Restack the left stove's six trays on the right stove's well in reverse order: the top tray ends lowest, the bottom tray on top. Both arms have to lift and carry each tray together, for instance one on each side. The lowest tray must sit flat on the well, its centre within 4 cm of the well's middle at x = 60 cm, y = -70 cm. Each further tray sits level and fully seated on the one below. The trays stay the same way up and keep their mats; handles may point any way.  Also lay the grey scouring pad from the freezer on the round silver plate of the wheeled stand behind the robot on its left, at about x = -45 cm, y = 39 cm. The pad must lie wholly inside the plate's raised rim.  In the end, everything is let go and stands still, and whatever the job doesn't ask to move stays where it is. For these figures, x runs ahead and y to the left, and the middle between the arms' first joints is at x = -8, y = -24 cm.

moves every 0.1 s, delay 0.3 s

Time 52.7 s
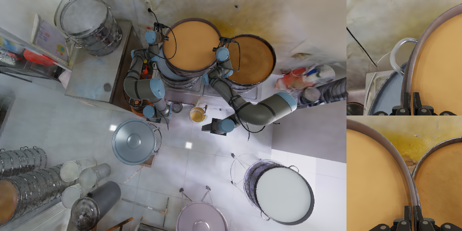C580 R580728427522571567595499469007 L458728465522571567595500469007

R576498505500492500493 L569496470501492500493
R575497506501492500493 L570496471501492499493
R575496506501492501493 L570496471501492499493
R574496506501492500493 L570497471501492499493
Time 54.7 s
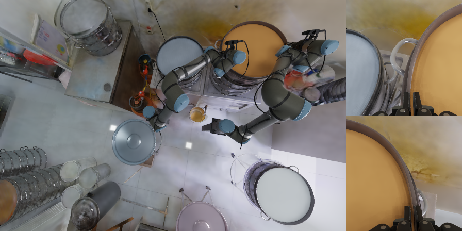C580 R708728430495571570600500507007 L580728420495571570600501507007

R499496501 L500497500
R499496501 L500497500
R499497501 L500496500
R499497500 L500496500
R499497500 L500497500
R499497501 L500497500
R499497501 L500497501
R499497501 L500496501
R499497501 L500496501
R499497501 L500497501
R498502500 L500501500
R498506500 L500506500
R498512500 L500512500
R499514501 L500515500
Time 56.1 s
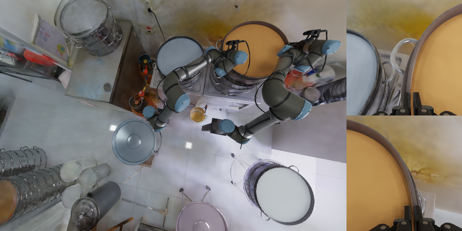C580 R709728430495571570600500507007 L581728420495571570600500507007

R499516501 L500515500
R499515500 L500514500
R499511500 L500511500
R499509500 L500509500
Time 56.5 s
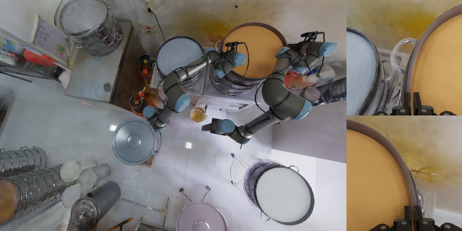C580 R709733430495571571600500507007 L581733420495571571600500507007

R499505500 L500505500
R499503500 L500503500
R499501500501500500528 L500500500501500499528
R499500501501500500528 L500500500501500499528
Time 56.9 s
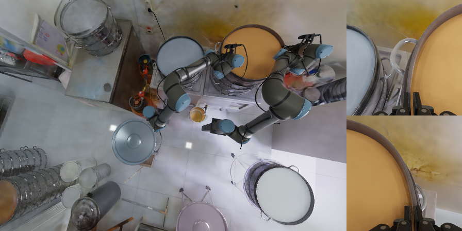C580 R709737430495571571600500507007 L581737420495571571600500507007

R499500500500500500528 L500499500500500500528
R500501499499500500516 L500499500500500501518
L500499500500500500505
hold
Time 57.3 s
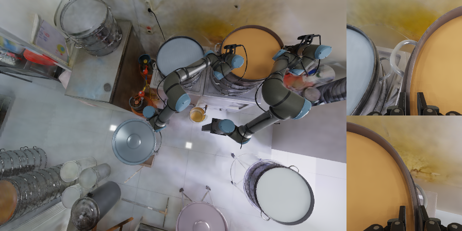C580 R709737430495570571600500507026 L581737420495570571600500507024

L500502500
hold
hold
hold
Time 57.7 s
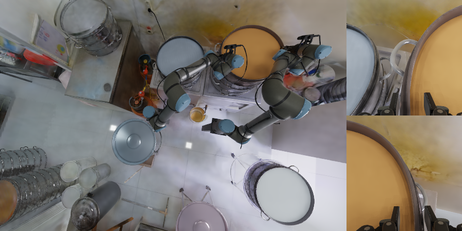C580 R709738430495570571600500507035 L581737420495570571600500507035

hold
R500498500 L500499500
R500496500 L500497500
R500489500 L500489501
R500483499 L500482501
R498476497500502500506 L497474504500502500505
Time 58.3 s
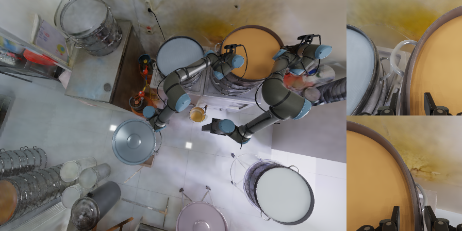C580 R709737430495571571600500507035 L581737420495570571600500507035

R496475494500503500506 L495473507500503500505
R487480492500505500505 L486478513500505500505
R479488490500506500500 L479485517500506500500
R465495489500508500500 L465493522500508500500
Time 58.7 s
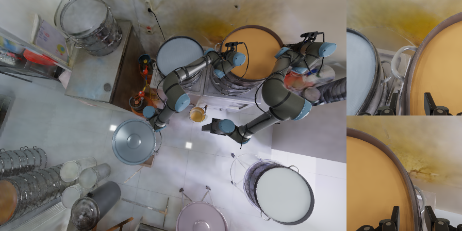C580 R708730429496570571600500506038 L581731421496570571600500506038

R457498489500509500500 L457498525500508500500
R446501490500509501500 L448504527500508500500
R443501490500508501500 L446506528500508500500
R440501490500508500500 L444510528500509500500
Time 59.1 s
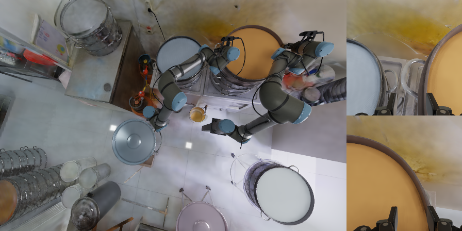C580 R700726425502570571600500498041 L572726427501571571600500498040

R440501490500508500500 L445512528500509500500
R439501491500509500500 L445514528500509500500
R438501491500509500500 L446515528500508500500
R438501491500509500500 L446515528500508500500
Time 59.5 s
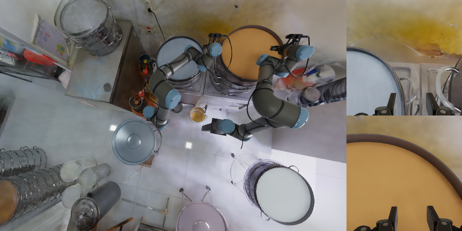C580 R678725422509570571599500487041 L552729438509571570599500487040

R437501491500508500500 L446516528500508500500
R437501491499508501500 L447515527500509500500
R436501492499508500500 L447516527500509500500
R436502492500509500500 L448515527500509500500
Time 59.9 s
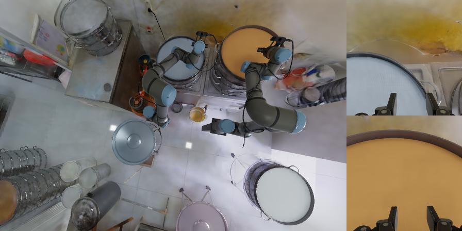C580 R656725418517570569597500476041 L532735448516571569597500477040

R436502492500509500500 L448516527500508500500
R435502491500509500500 L449515526500508500500
R435502491499508500500 L450516526500509500500
R434502492500508500500 L450517526500509500500
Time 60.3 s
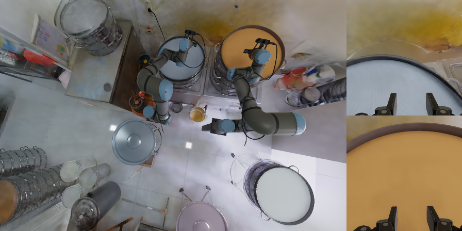C580 R632725415525570567594500466041 L512741459524571566594500466040

R435502493500508501500 L450518526500508500500
R435502496500507500500 L449518523500506500500
R437502498499506500500 L449518520500506500500
R437502503500504500500 L446519516500504500500
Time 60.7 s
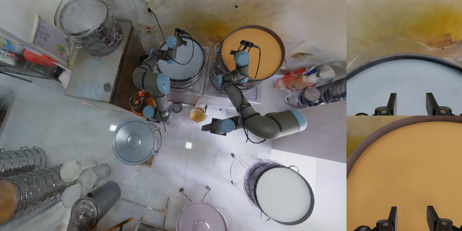C580 R608725412531570564590500456041 L494746468531571563590500456040

R439505505 L445519514
R440514508 L443518511
R441522510 L443518510
R441537511 L441518509
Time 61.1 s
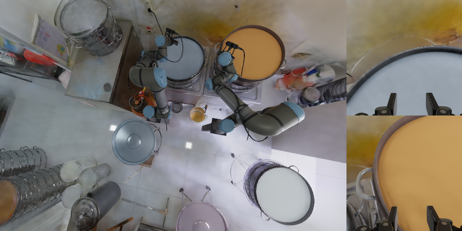C580 R584726412535571561586500450041 L474753476535571561587500450040

R442546510 L442519510
R446556509 L446518509
R451561508 L451519508
R462562506 L462517506
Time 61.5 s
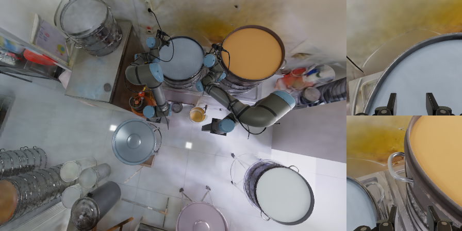C580 R562734415535571561586500450041 L453759479535571561587500450040

R471559505 L470516505
R484548502 L483513503
R491540501 L490511502
R498526499 L498507500
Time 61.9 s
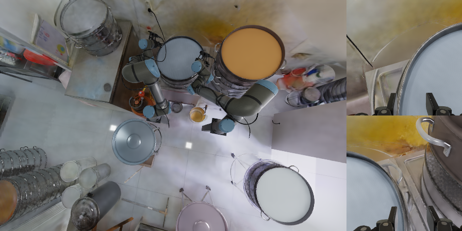C580 R545755418535571561586501450041 L436765482535571561587500450040

R499517500 L499505499
R501508499 L500503499
R501505500 L500502500
R501503499
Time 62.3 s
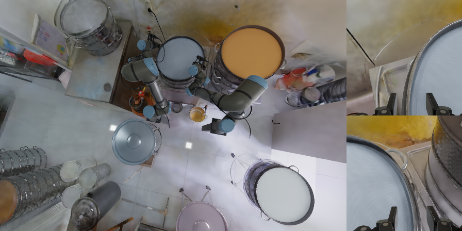C580 R542767419535571561586501450041 L432768483535571561587500450040

R501503500
R501502500
R501502500
hold
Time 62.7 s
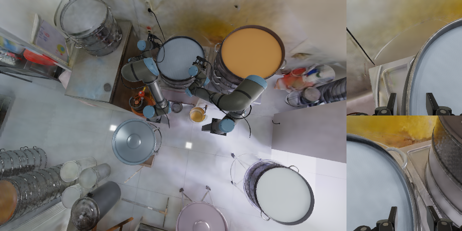C580 R542769419535571561586500450041 L432768483535571561587500450040

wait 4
R500507499 L500507500
R500514499 L500513499
R500521499 L500521499
R499523499 L500523499
R499521499 L500522500
R499517499 L500517500
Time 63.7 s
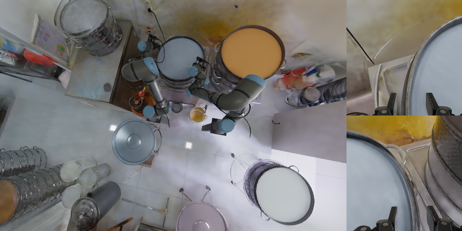C580 R542772419536571561586500449041 L432771483535571561587500450040

R499510500500500500486 L500510500500501500486
R499505500500500500486 L500505499500501500486
R499501500500500500461 L500502500500501500460
R498500500500500500473 L499501500500500500473
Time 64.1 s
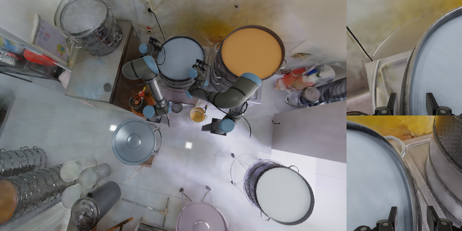C580 R542779418536571561586500449040 L432779483536571561586500450040

R498500500500500500475 L499501500500500500474
R498500500500500500491 L499499500500500500490
R499500500500500501495 L499499500500499500495
R499500500500500501495 L499500500500499500495
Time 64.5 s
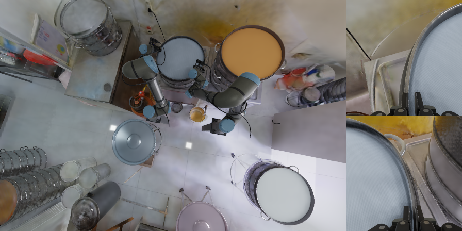C580 R542780418536571561586499449007 L433780482536571561586500449008

R499500500500500501495 L499499500500499500495
hold
hold
R500497500 L500497500
